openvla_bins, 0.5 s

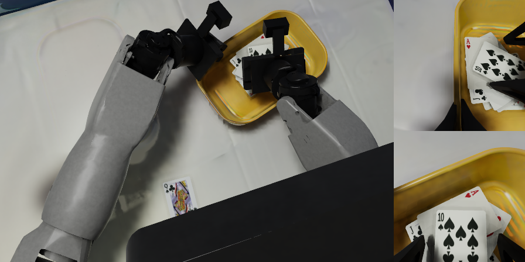R 140 -146 1003, -14 -43 89, 98 -16 8, 76. L 48 -169 993, 64 -18 75, 57 77 -29, 4. Camera 990, 0 -22 -97

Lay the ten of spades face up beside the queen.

127 128 131 126 126 128 216 128 128 128 128 128 128 0
